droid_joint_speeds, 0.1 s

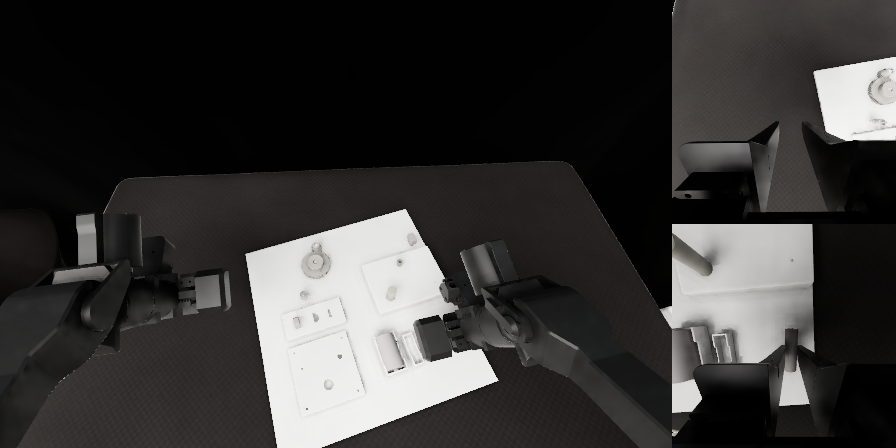R joints 14 118 87 -48 0 0, 419 -147 40, 20 6 -98, 24 -97 -1, 11. L joints 9 108 88 -45 0 0, 447 322 120, 42 7 -91, 16 -99 0, 26. Camera 273 48 605, 55 5 -84, 3 -100 -3

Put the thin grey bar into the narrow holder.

[0.31, -0.02, 0.05, -0.07, 0.03, 0.14, 1.00, 0.00, 0.00, 0.00, 0.00, 0.00, 0.00, 0.68]
